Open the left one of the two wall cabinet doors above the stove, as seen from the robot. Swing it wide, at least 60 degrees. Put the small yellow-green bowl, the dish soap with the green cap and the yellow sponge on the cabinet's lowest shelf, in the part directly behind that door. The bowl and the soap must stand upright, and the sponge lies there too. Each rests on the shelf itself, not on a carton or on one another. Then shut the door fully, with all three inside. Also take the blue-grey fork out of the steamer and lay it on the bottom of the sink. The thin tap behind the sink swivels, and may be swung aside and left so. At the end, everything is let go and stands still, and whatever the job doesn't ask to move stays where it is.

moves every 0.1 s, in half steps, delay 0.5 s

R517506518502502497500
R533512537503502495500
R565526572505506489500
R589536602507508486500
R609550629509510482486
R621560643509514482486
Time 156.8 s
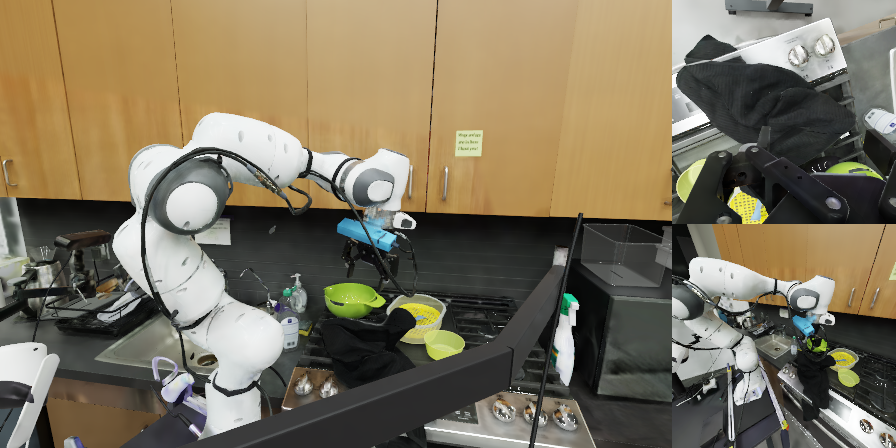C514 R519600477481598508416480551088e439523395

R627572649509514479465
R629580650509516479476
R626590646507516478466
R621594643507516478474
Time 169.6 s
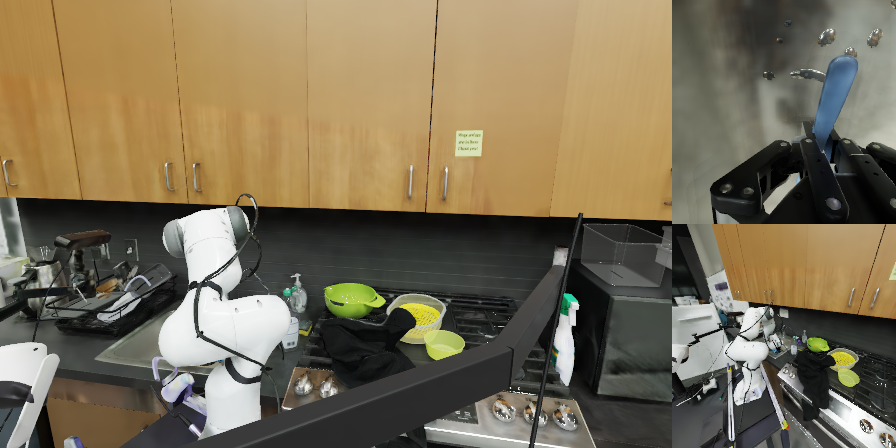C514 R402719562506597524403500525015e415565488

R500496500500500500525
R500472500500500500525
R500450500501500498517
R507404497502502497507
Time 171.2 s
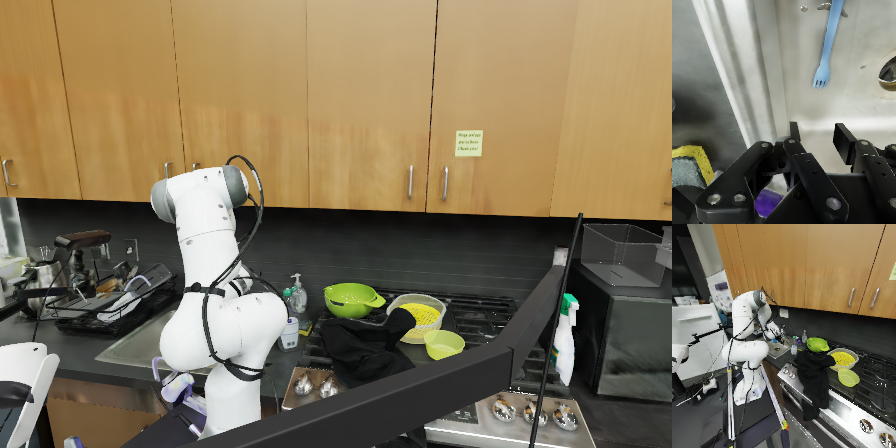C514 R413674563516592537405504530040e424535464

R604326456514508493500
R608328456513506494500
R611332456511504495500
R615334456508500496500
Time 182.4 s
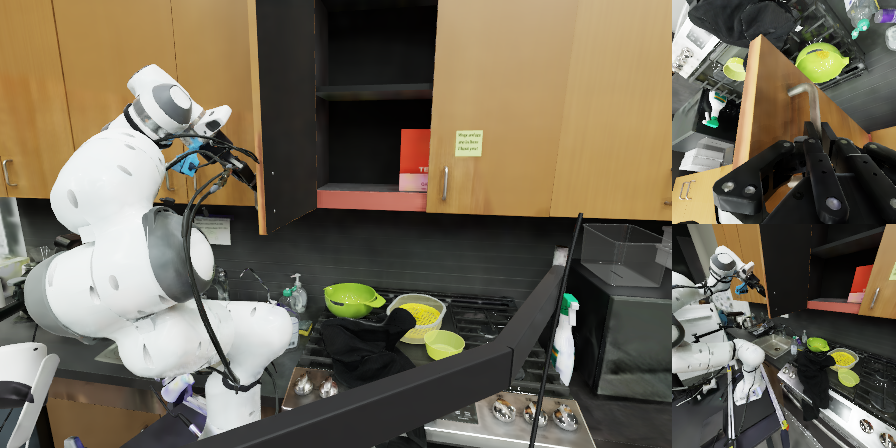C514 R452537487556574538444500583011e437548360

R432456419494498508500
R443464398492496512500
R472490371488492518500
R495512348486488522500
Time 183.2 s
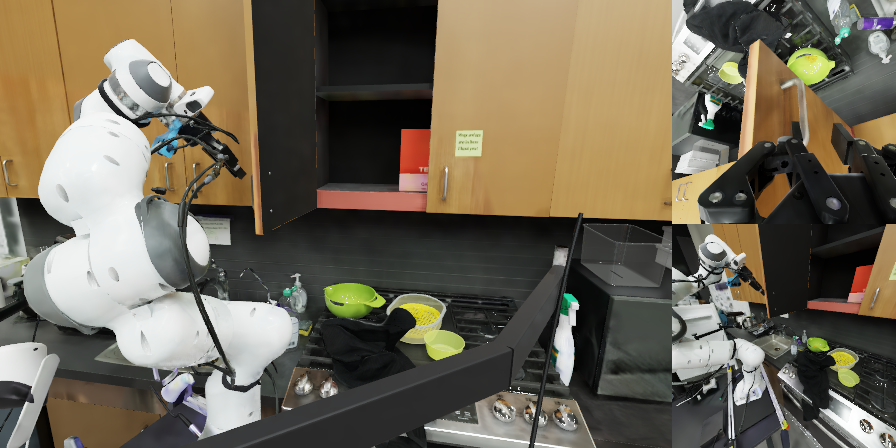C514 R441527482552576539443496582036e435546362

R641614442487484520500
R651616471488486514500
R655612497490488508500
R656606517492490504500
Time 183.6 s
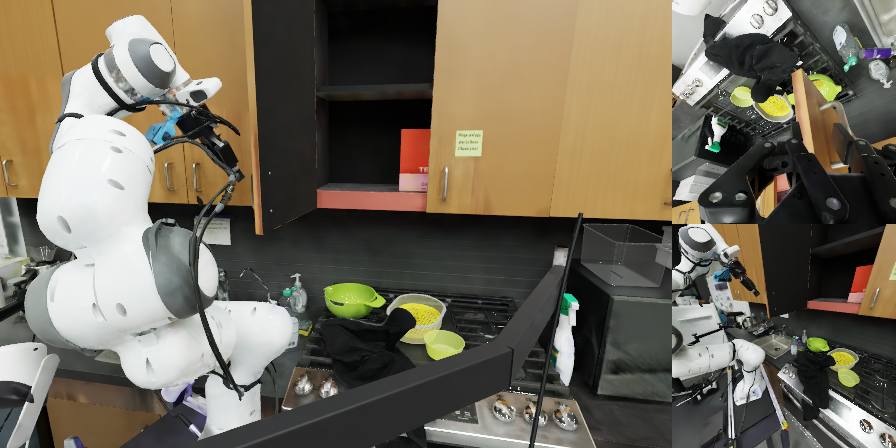C514 R447528463540584536440494580036e440552356

R653604527495490504500
R649602532497490501500
R644604533498488499500
R640606535499488497500
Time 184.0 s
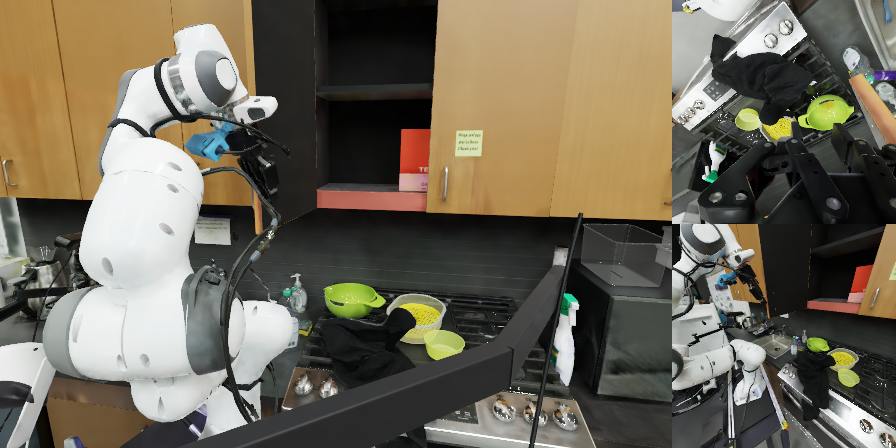C514 R469540456526591532438491578036e449561350

R636610537503488495500
R633612542504486493500
R629616545507486493500
R625618547508486491500
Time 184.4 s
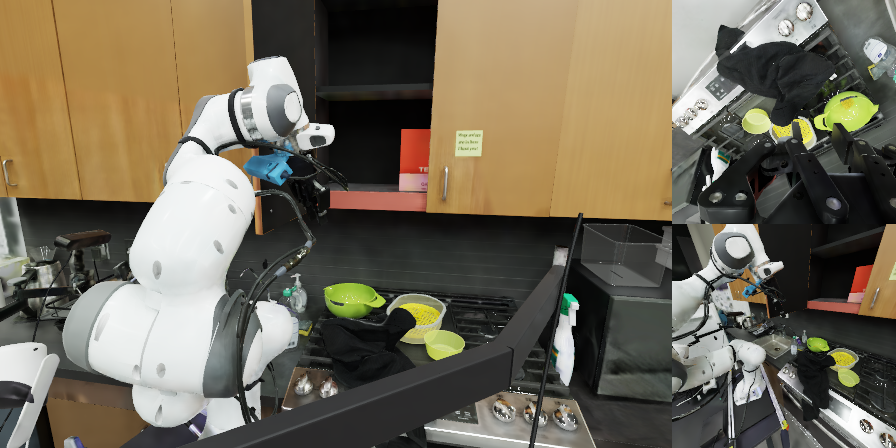C514 R495553461523593530438490578036e454563349

R618620550512486489500
R613622553513484487500
R607626556514484486500
R604626560517484485500e547522502
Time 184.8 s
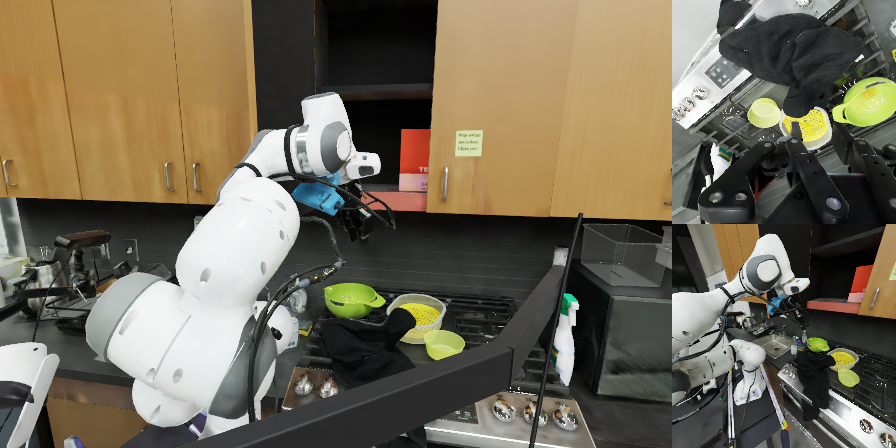C514 R519568467523592532437489577036e459564349

R602626560518484483500
R602626560518484483500
R602626560521484483500
R602626563521484483500
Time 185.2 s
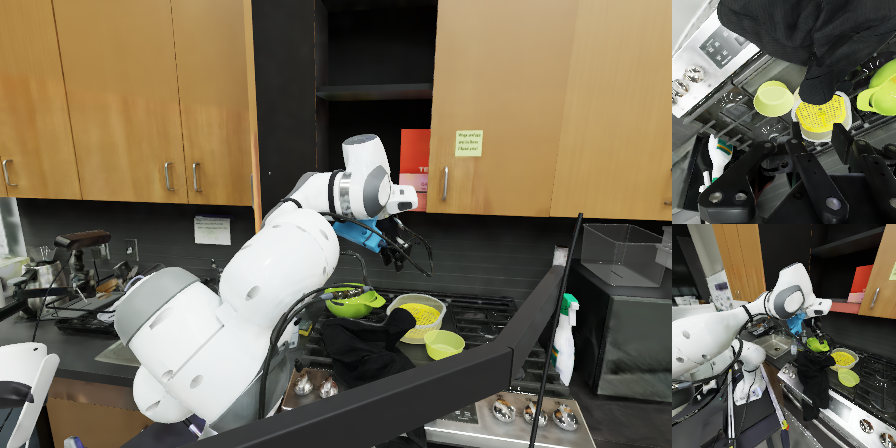C514 R541586473527589537436488575036e465566349

R605622562524484482500
R605620562524484482500
R593608562523484484500e602572531
R582596561523484484500e594584531
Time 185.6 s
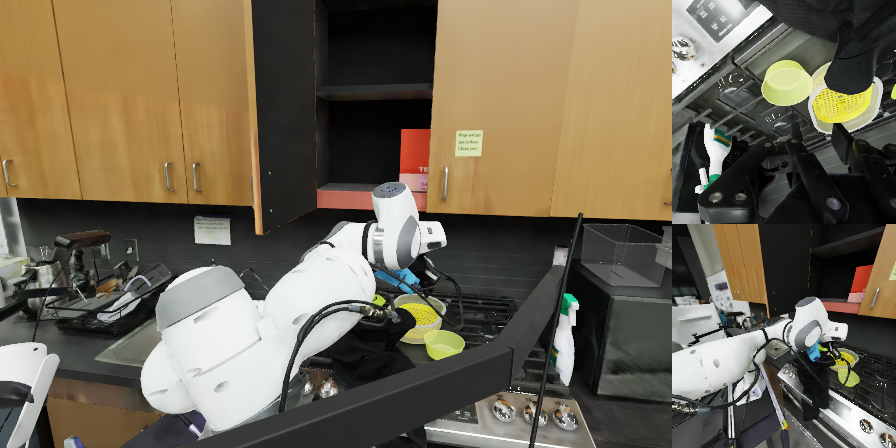C514 R561605479532583546433486573036e472569351

R562574558522486486500
R548558558520486487500
R522532553517486492500
R501512549515488496500
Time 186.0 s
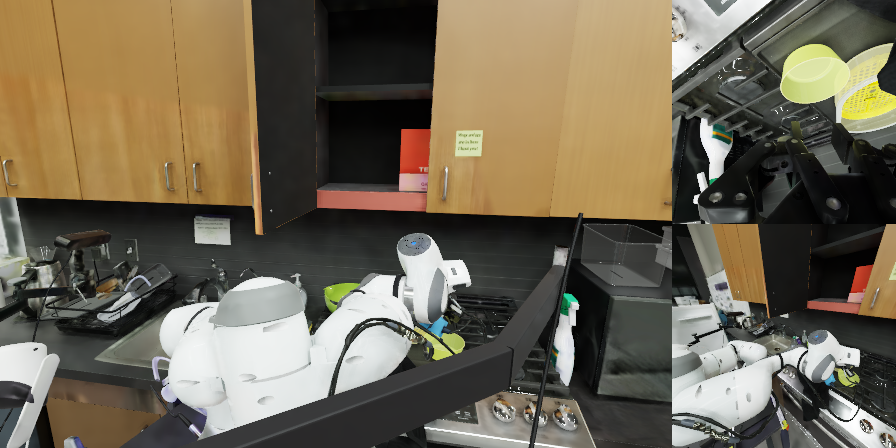C514 R579626483538575554430484570036e484574353

R488498547512488496500
R480492544509490497500
R477494542508490498500
R477494542508490498500
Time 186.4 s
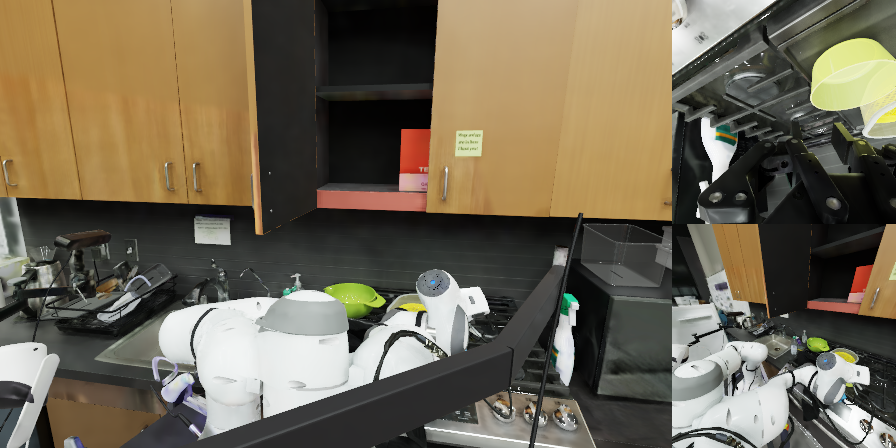C514 R591638485541569559428485568036e494580357

R477496538510490499500
R481496528507492500500
R487498516507496500500
R492498504
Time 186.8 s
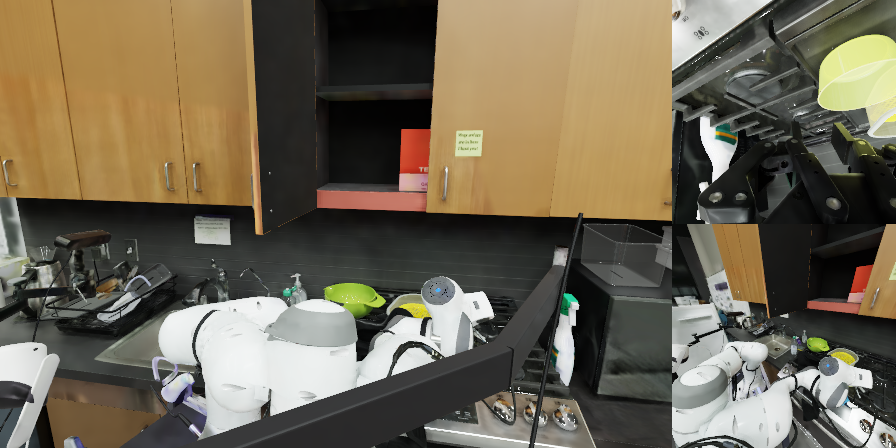C514 R593640486542567561427485567036e496584358

R497500498
R497500493
R498502492
R498502492
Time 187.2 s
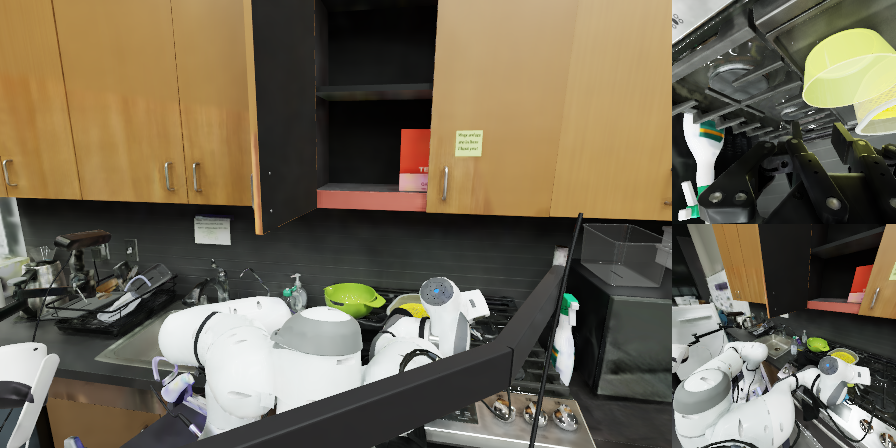C514 R591639491540565564425483563036e497587358

R499502494
R499502494
R499500497
hold
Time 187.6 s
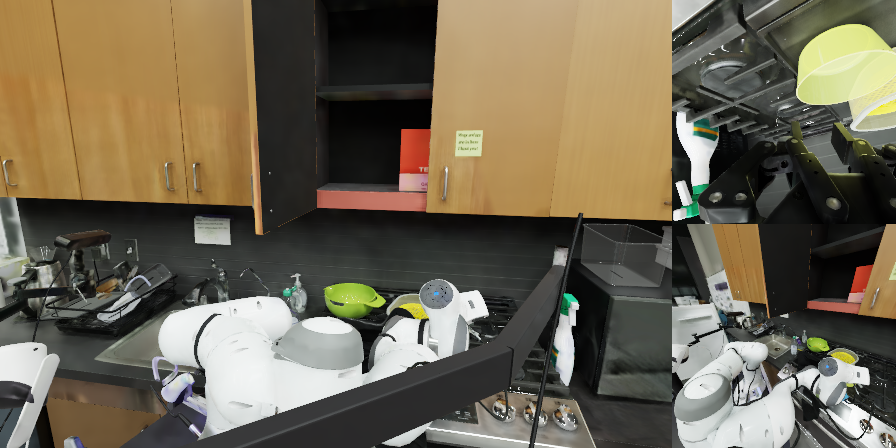C514 R591639492539564566424482563036e497590358

hold
R503522502
R506542506
R511572517
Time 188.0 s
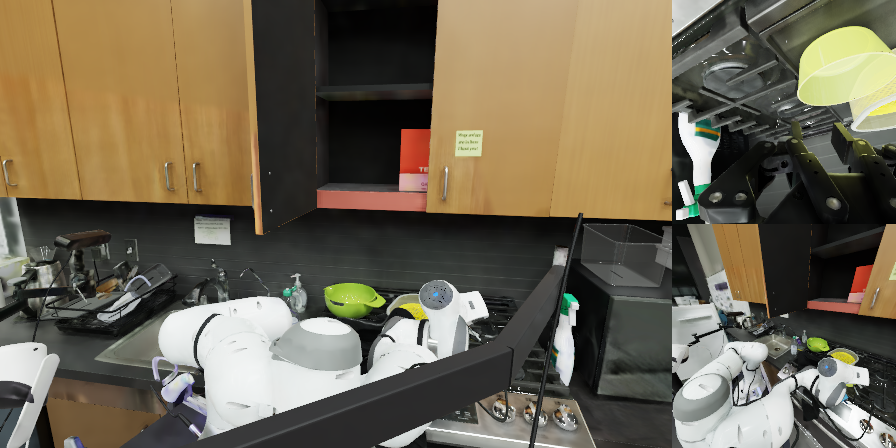C514 R590639492539564566424482563036e497590357

R519592529
R526586541e555526544
R532574550505504503500e561528550
R532548545506504502500
R531528537506504502500
R527512525506504502500
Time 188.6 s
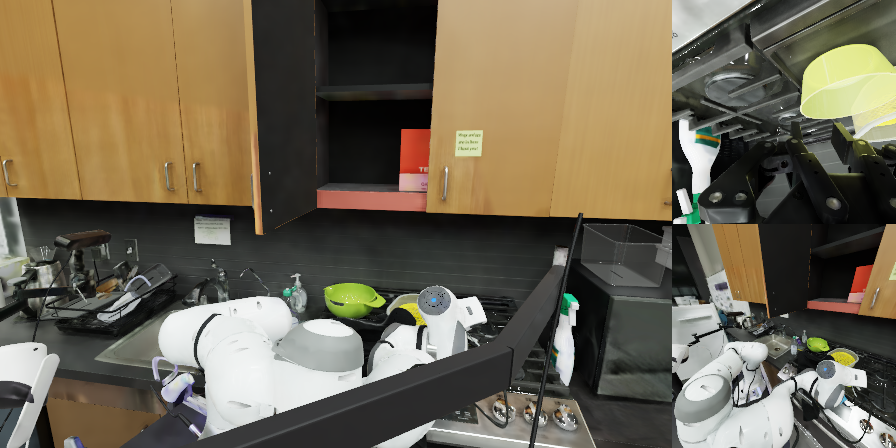C514 R590645491540565565424484563036e498591358

R522506517506504502500e520498520
R518504512506504502500e517494518
R514506512505504503500
R513506509503504502464
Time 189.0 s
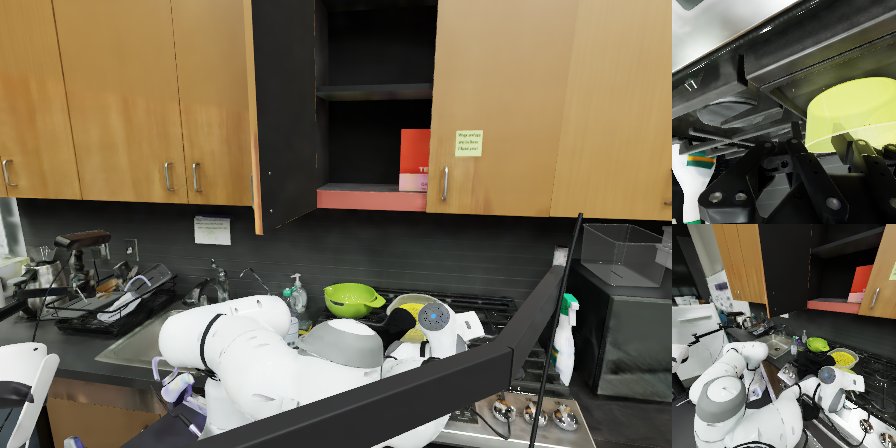C514 R591656496539566564423485562036e503593363

R513504509502504501464
R512502508502504501466
R508502506500502500476
R503484502499502502486e504472508
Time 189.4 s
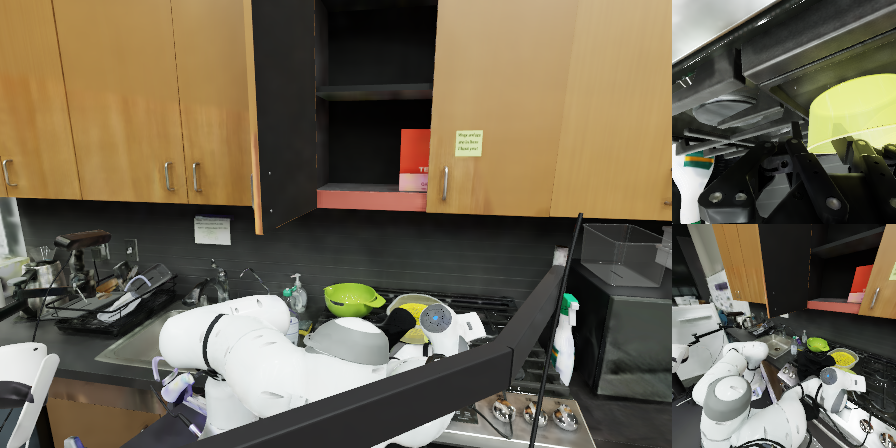C514 R593657497539565565423484562036e506593365

R502470497497500501492e498464503
R500450493497500501492
R500436493499500502492
R498422489
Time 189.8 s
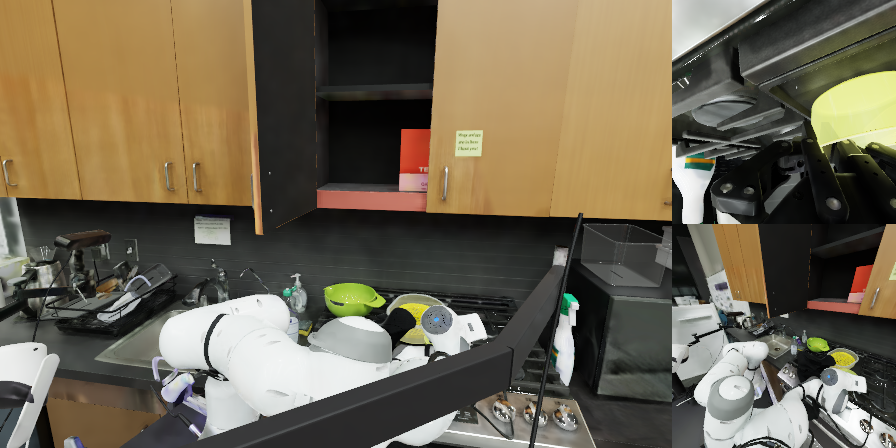C514 R594657499540564566424483563011e507593366

R493420481
R494422470
R494430458496496502492
R489456462494496501492
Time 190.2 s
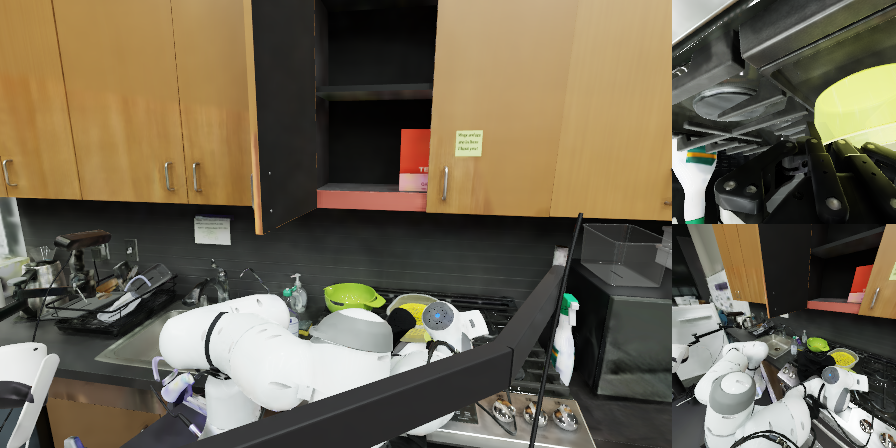C514 R596654499541564565425483564008e507590367

R483478472493496503492
R477496485495494504492
R477502492495494504493
R478502493496494502492
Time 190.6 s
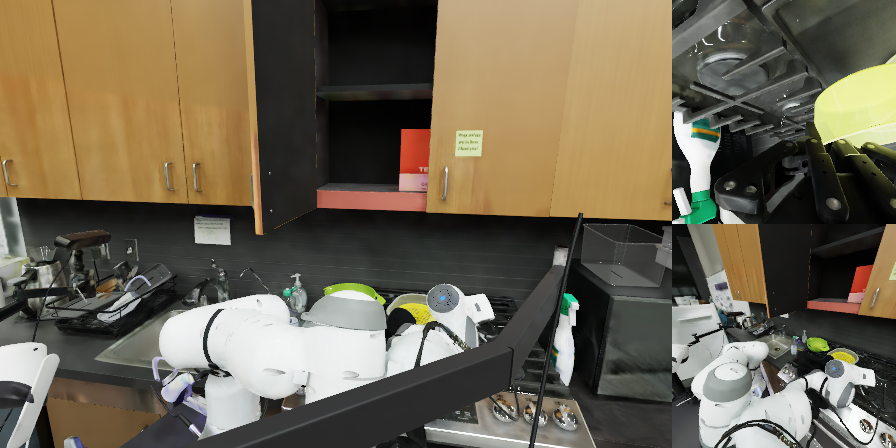C514 R598642498542562566426482564008e506584367

R481502492496496502493
R483500493
R487498494
R493498496
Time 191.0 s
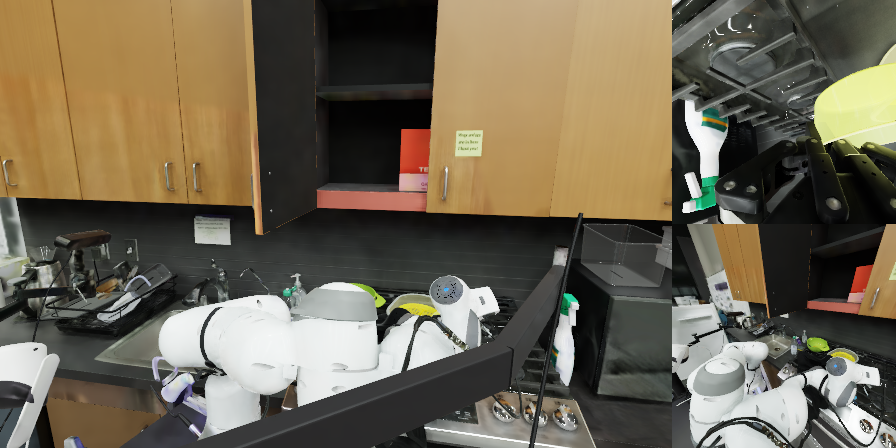C514 R599637495542563565426483565008e503580365

hold
hold
R502500504
R501500506
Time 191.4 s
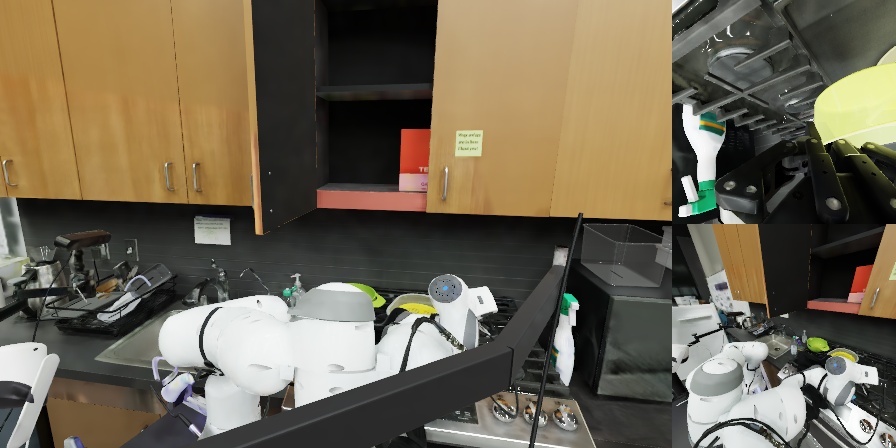C514 R597638494541565565425483564008e502580364

R501500506
R501500506
R502500504
R502500504
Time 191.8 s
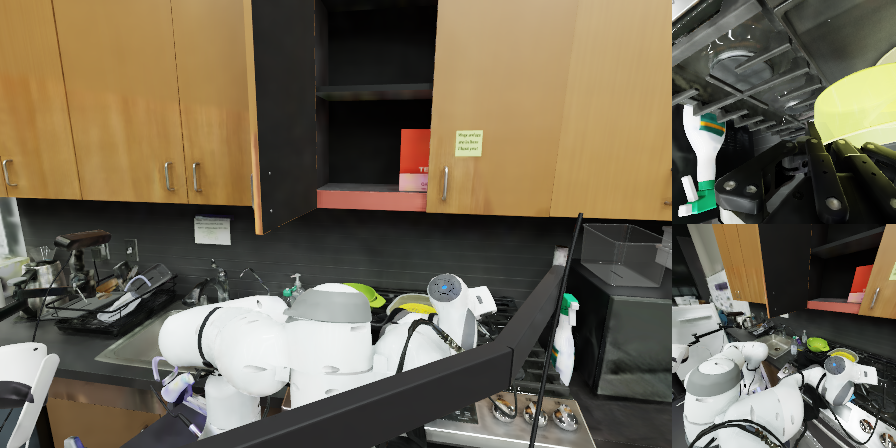C514 R596638493540565564425484564008e501580363

R502500504
R503500502
R503500502
R504500501
R506500499
R506500499
R506500499
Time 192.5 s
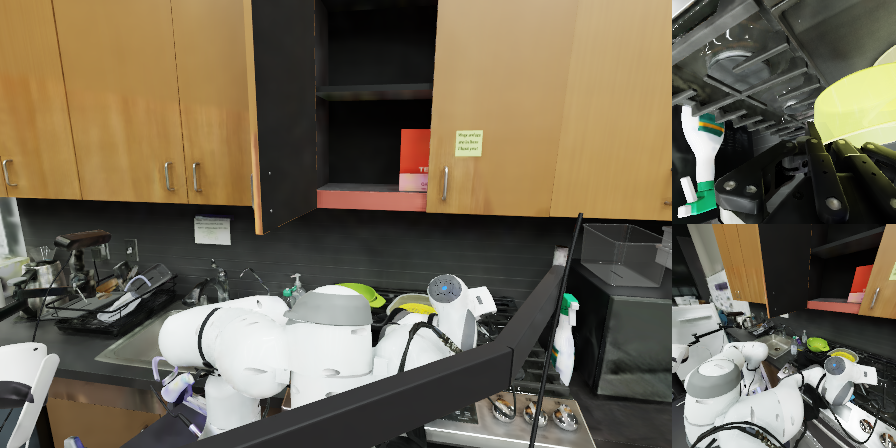C514 R596638494540565565425483564008e501581363

R504500501
hold
hold
hold
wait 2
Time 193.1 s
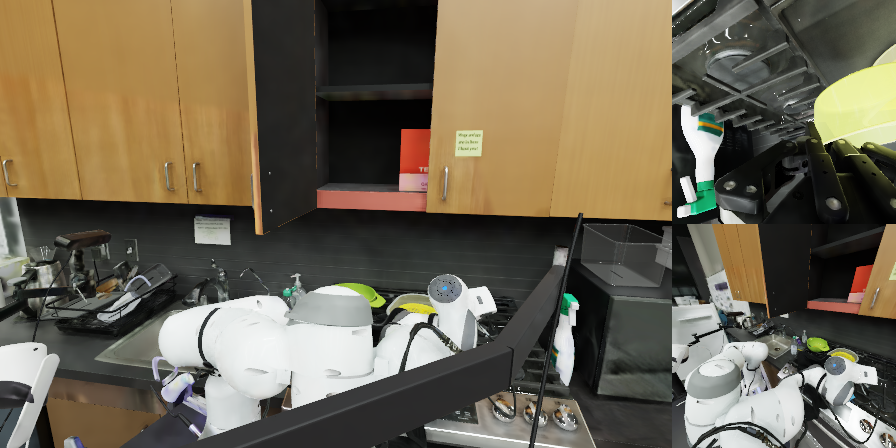C514 R596638494540564565425483564008e502581363

R491480506502500501493
R481460514503500499493
R463420531506498499493
R445392543507498500493
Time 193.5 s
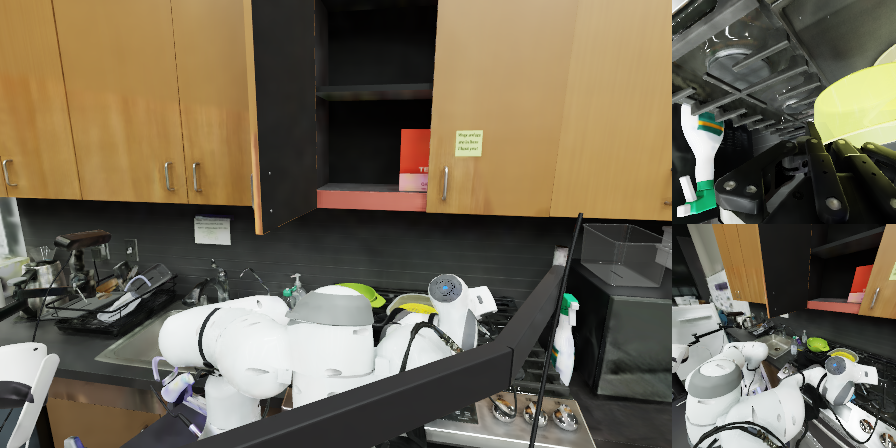C514 R597638494540564565425483564008e502581364

R426368550509498501493
R414356551508500503493
R406356551507498504493
R402360550504498505493
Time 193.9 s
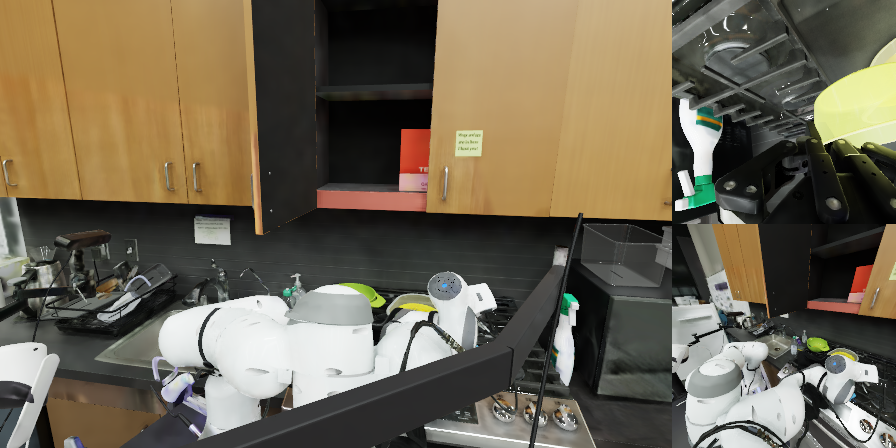C514 R597634496541563566424484563008e502580364

R401366552501496506493
R403368553501496506493
R403372556499494504493
R402374557499494504493
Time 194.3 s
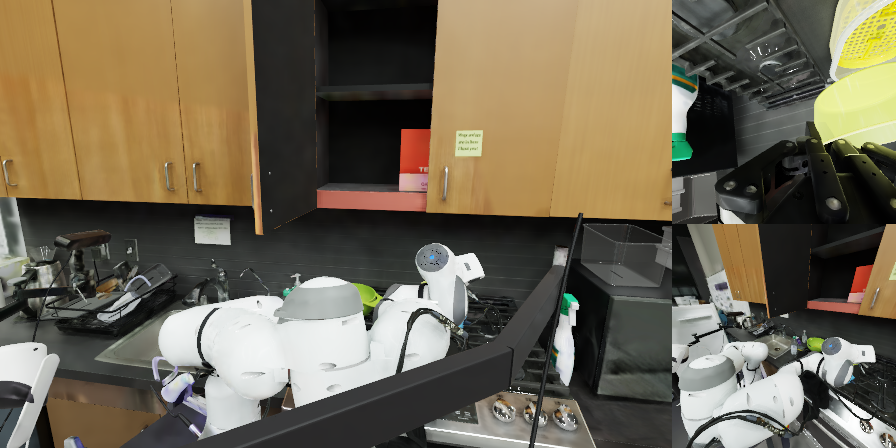C514 R589612505541557571422482559008e500577364

R403376560499492504493e480428527
R402376565498490506493e485430533
R401376569497486505493
R404374573495486504493
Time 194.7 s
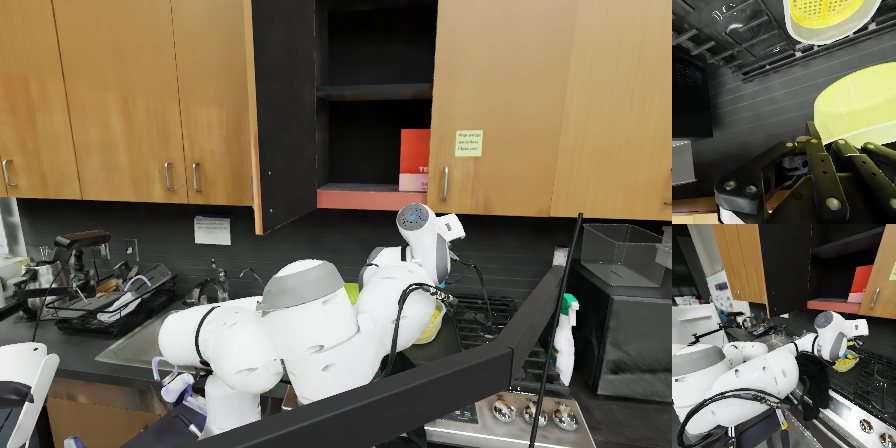C514 R577587514539552576419480555008e497570364

R407374587496482502493
R409378598494482501493
R412390615493480503493e517418598
R415398628492480502493
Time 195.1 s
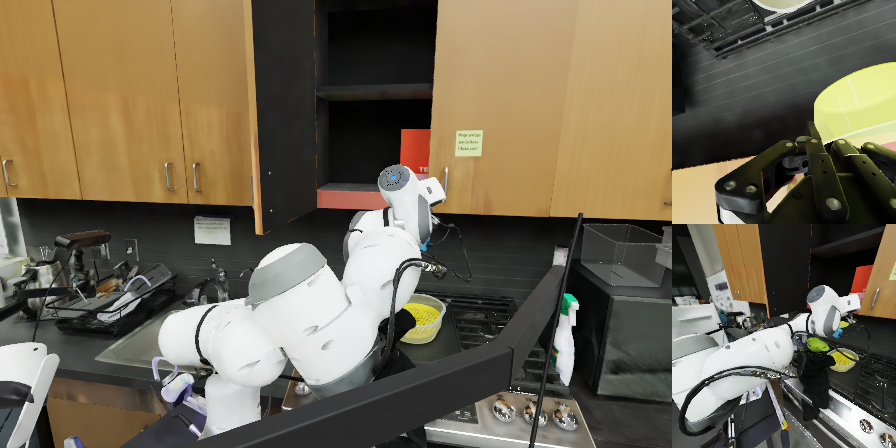C514 R564564521535550579416479550008e496564366

R422414650487480501493
R427426668486480500493
R436448688483480501493
R446466702482482498493
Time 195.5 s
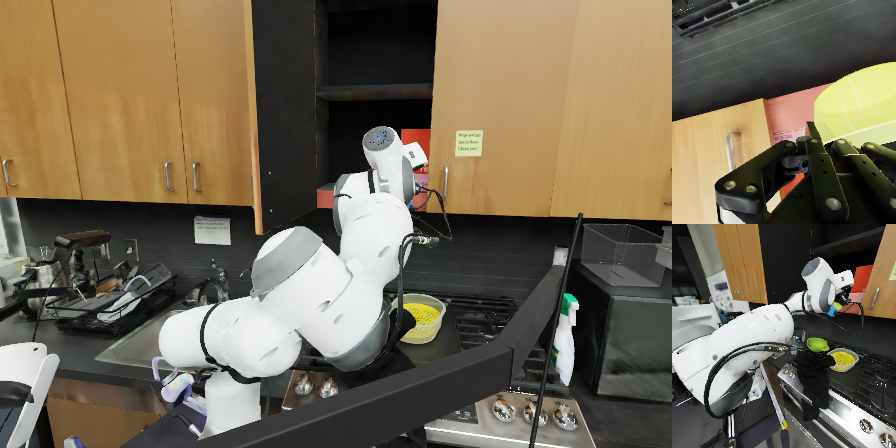C514 R550543531529548583412478543008e498558373

R461490707481484497493e484420705
R468502707481486497493e472434712
R477506694482488495493
R479500680483488493493
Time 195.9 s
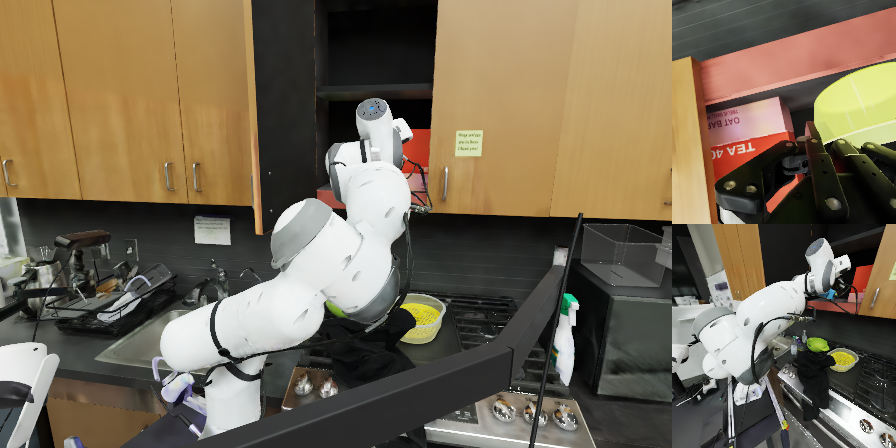C514 R539529549518550585408477533008e503550389

R482494658486490493493
R481490641489490495493
R483486616491492496493
R485482598492492497493
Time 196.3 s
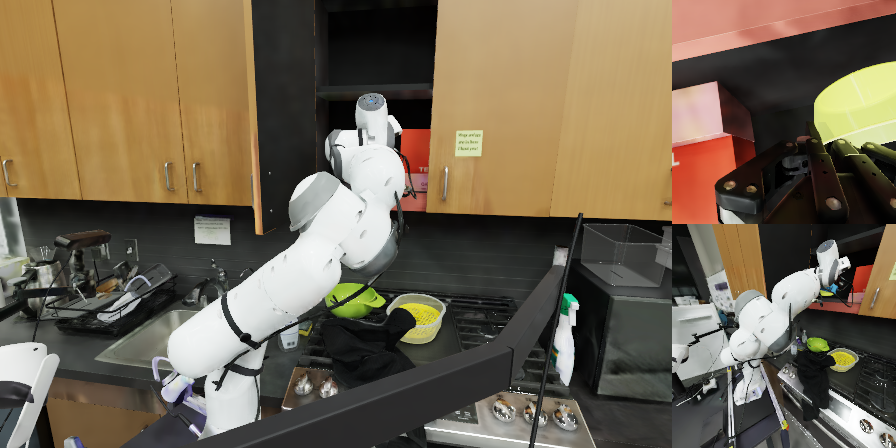C514 R532529577508556582406478525008e506543416

R487492570497494498493
R489504550
R491518525
R497526508
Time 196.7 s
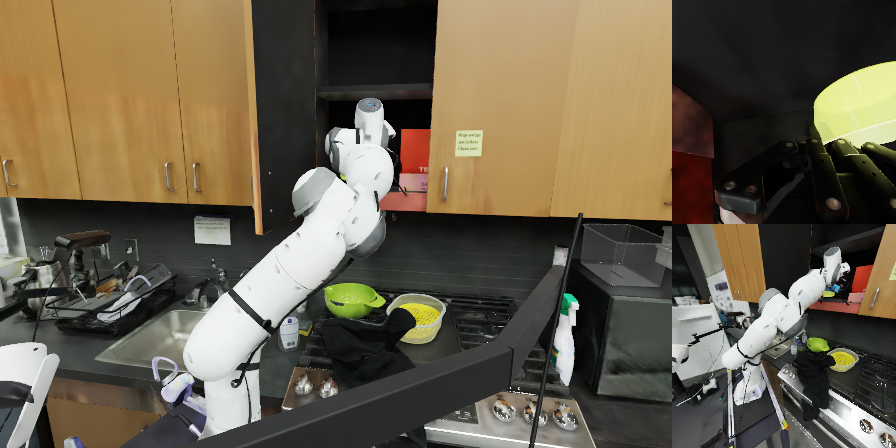C514 R530534601505562578404481521008e503543442

R496520502
R493516500
R488508499
R485508497
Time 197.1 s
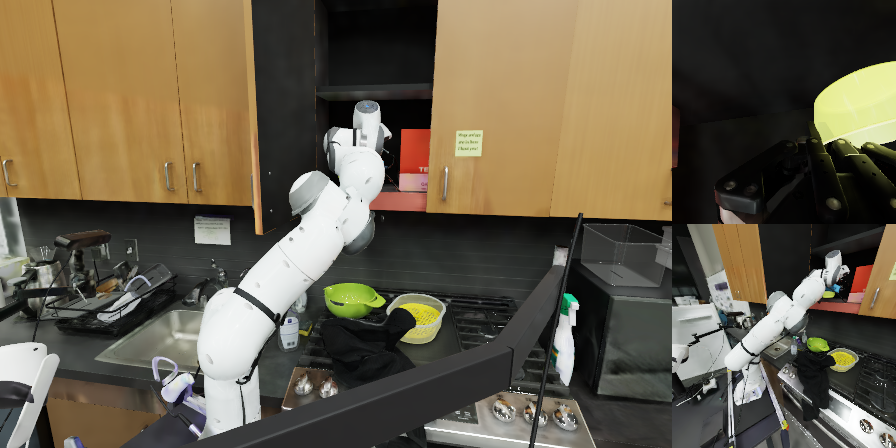C514 R528537612504565576403483519008e500546456

R485508497
R484508499
R484508499
R484508499
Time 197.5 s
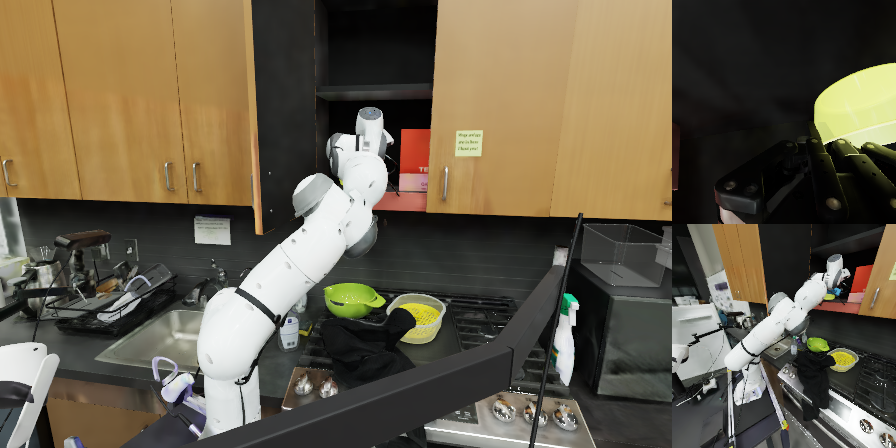C514 R530541613503564576404481519008e501548455

R484508499
R484508499
R484506499498498496525
R484506499498498496525
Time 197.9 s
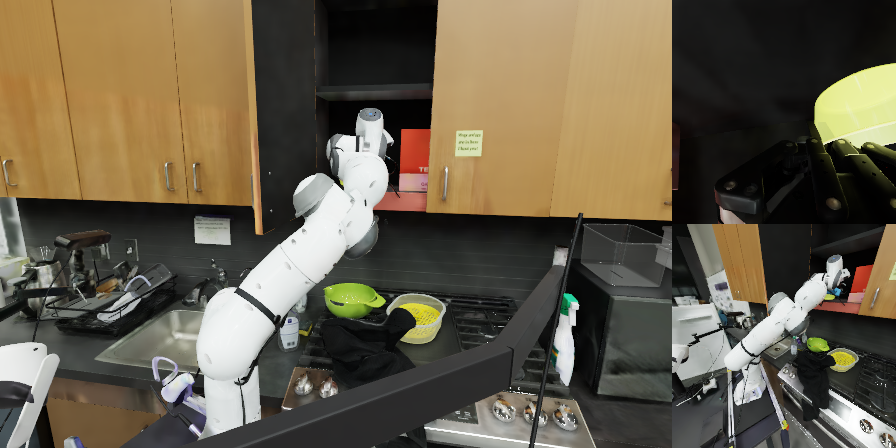C514 R530541613503564577404481519008e502548455

R484488487498498496524
R488464478499498497515
R492440458501496496506
R489426440499494494500
R480426410496486492500
R470428386493480488500
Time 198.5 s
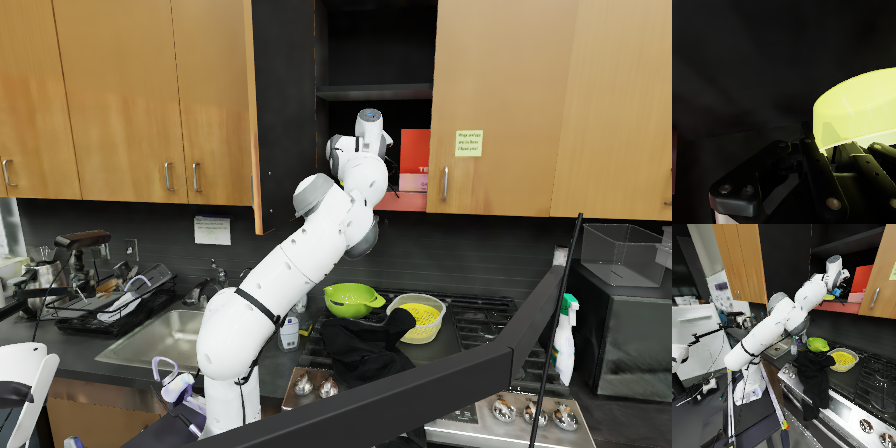C514 R529542613502564576403482518022e502547454

R460446354491470484500
R452464329490464479500
R441492314489456476500
R432512309491450477500
